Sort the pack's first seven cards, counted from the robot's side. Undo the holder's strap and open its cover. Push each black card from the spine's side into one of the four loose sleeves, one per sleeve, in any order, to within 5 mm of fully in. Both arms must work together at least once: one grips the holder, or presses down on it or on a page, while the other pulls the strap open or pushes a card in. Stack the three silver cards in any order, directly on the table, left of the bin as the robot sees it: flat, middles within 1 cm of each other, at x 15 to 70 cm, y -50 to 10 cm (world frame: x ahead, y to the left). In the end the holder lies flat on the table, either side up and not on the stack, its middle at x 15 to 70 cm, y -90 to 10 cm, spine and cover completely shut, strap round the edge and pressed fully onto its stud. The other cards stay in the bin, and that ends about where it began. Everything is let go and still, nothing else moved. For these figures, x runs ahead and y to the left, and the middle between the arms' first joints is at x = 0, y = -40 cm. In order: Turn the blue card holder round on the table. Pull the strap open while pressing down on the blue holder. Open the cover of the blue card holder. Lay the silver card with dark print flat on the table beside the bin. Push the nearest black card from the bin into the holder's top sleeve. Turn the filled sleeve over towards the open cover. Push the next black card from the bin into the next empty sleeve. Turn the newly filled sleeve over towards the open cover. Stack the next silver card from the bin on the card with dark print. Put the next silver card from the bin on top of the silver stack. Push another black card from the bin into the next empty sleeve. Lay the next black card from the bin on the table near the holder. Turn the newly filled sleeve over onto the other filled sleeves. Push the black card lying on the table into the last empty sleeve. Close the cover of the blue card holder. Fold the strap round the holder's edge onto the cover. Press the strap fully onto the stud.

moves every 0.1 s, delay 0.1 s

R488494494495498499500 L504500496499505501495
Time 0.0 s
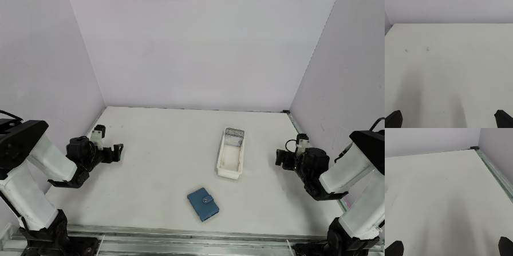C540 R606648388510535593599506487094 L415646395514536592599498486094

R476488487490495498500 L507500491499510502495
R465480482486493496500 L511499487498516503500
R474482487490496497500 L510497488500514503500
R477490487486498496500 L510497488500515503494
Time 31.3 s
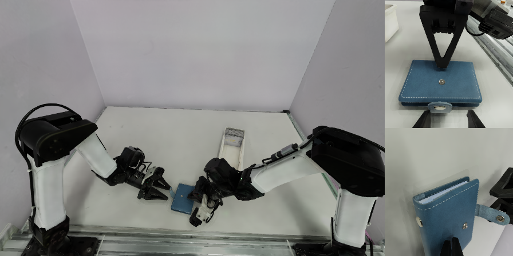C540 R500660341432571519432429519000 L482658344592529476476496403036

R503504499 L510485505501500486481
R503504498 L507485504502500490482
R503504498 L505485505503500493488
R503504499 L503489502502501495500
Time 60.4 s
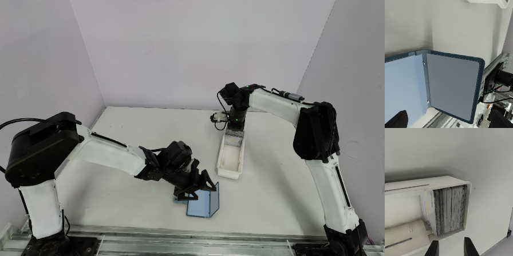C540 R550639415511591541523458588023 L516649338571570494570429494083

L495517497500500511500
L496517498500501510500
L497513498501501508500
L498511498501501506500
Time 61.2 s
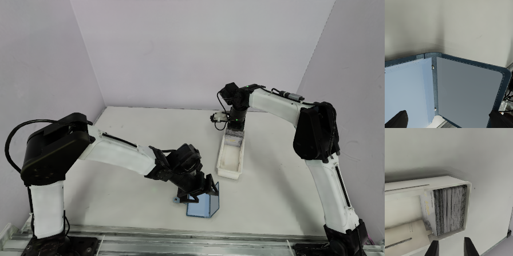C540 R550639415511591541523457588023 L516654338564576495576436494083

L494510497500502504500
L494510496500502504500
L494510497500502504500
L494510497500502504500
L494510497499501504500
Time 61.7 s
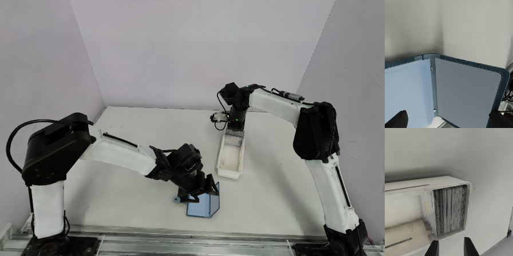C540 R550639415511591541523457588023 L516654338564577495576436493083

L494509497499501504500
L494509497499500503500
L494509497499500503500
L493511498499501509500
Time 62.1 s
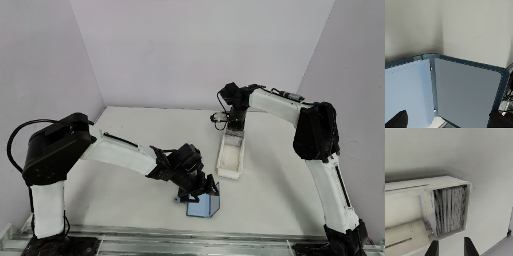C540 R550639415511591541523457588023 L516654338564577495576436492083

L491512498500501515500
L488514499501502521500
L484515499502502524500
L479516500502503525500
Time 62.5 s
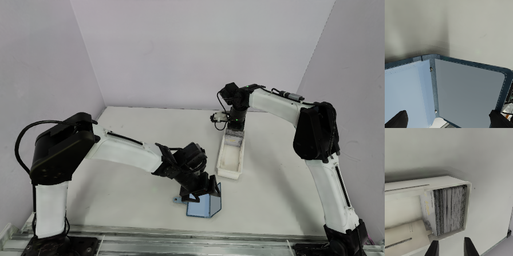C540 R550639415511591541523457588023 L518655338553585494584447489083

L474517501502502526500
L470517502502502527500
L467518503503502528500
L465518503503502529500
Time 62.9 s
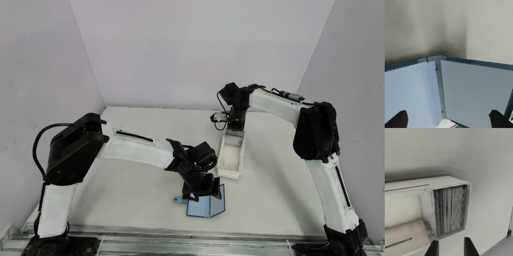C540 R550639415511591541523457588023 L517657338540592494590460484083

L464518503503502529500
L466517502503501524500
L466516501502501523500
L465516501502501522500
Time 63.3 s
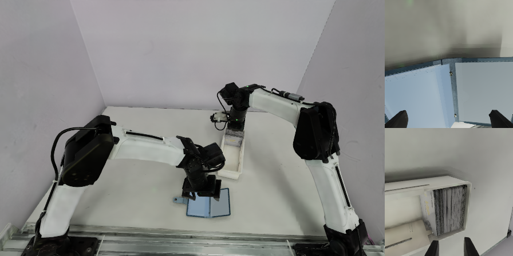C540 R550639415511591541523457588023 L513659339523597497595477479083

L469516500501500521500
L470516501502500521500
L474513501502500519500
L484503502503500514500
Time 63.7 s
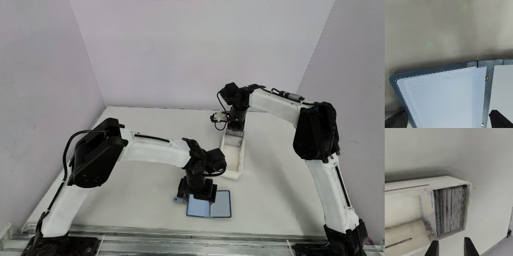C540 R550639415511591541523457588023 L509663339508600498597492478083

L484503502503499514500
L484502503502499511500
L484501502501498509500
L485501502501498507500
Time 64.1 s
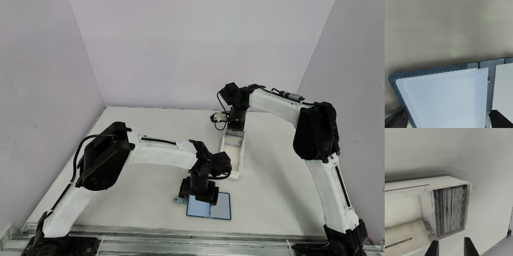C540 R550639415511591541523457588023 L509664339501600500597499476083

L485500502500498506500
L486501502500498506500
L488501501500498505500
L490501501500498504500
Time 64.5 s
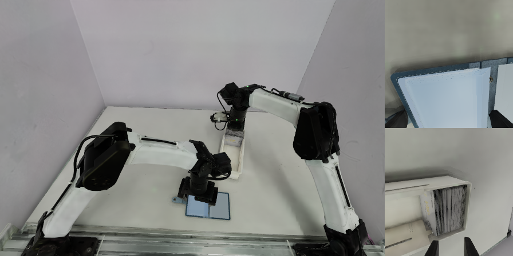C540 R550639415511591541523457588023 L507664339499600501597501476083

L492501501500498503500
L493501501499498502500
L495501501
L496501501
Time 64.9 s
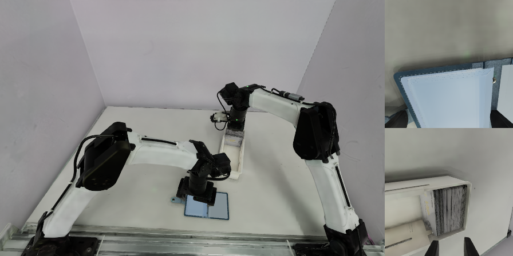C540 R550639415511591541523457588023 L506664339497600501597504476083

L497501501
L498500501
hold
hold
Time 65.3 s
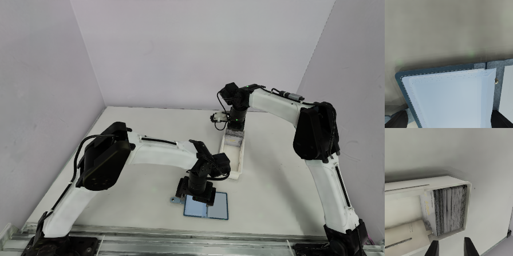C540 R550639415511591541523457588023 L505664339496600501597504476083

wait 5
L501497500
L501494500
L495489496499500493492
L489485492498500486492
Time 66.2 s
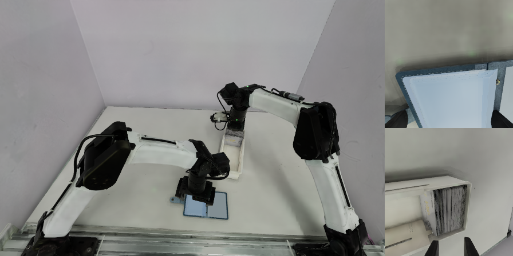C540 R550639415511591541523457588023 L504664339496600500597504477081

L483482493496500479484
L486479497496501474489
L502481503497502467483
L515479507499503461489
